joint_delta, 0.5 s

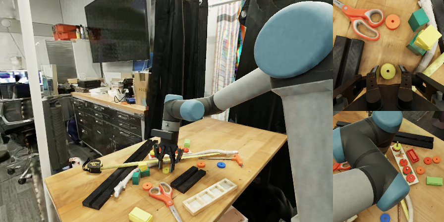R joints -194 -74 105 -112 -76 -121, 547 66 25, -8 26 -96, 96 28 0, 43. Camera 80 514 437, 69 -68 -25, -70 -71 -2

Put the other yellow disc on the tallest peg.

R500501503497500502460
